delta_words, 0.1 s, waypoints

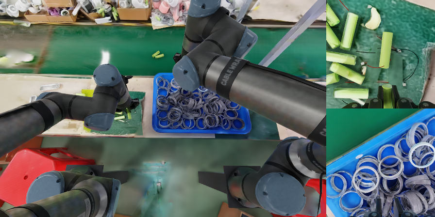R 103 570 384, 0 100 0, 86 0 -51, 19. L -168 699 261, 0 100 1, 97 0 26, 14. Camera 747, 0 93 36, 100 0 0

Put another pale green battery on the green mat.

R right 0 tipaway 0 open 1 L right 2 down 21 near 1 tipnear 1 cw 1 close 11
